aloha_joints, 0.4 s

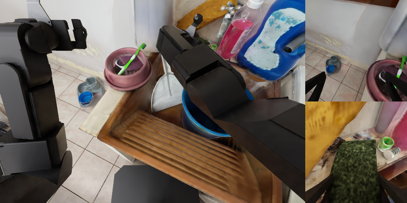R joints -54 -12 26 -31 -28 -72 23, 762 -164 318, 52 -60 -61, -75 -66 1, 67. L joints 20 -15 3 121 14 5 -78, 583 272 500, 88 0 -48, 0 -100 -1, 100. Torso joints 14. Base. Camera 216 24 742, 49 0 -87, 0 -100 0
[0.345, -0.270, 0.047, 2.103, 0.251, 0.092, -1.368, 1.00, -0.946, -0.209, 0.450, -0.539, -0.492, -1.249, 0.401, 0.67, 0.014, 0.000, 0.000, 0.000]

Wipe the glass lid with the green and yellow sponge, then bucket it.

[0.345, -0.270, 0.047, 2.103, 0.251, 0.092, -1.368, 0.99, -0.859, -0.086, 0.755, -0.861, -0.309, -1.349, 0.867, 0.38, 0.014, 0.000, 0.000, -0.001]
